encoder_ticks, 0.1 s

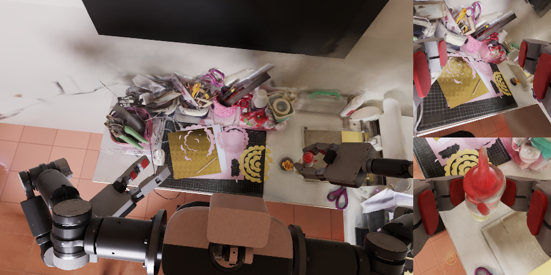R joints -59 41 -103 119 -100 95 -21, 347 -282 186, 25 48 -84, 88 -48 -1, 41. L joints -123 -47 77 115 -86 109 -154, 258 252 230, 79 -56 -24, -36 -75 55, 106. Camera 6 58 1296, 33 2 -94, 11 -99 1
1376,2513,872,3397,913,3127,1809,41,644,1509,2923,3359,1065,3292,295,106

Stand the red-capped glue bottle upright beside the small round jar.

1369,2515,874,3397,914,3126,1796,40,641,1511,2924,3357,1065,3294,293,106
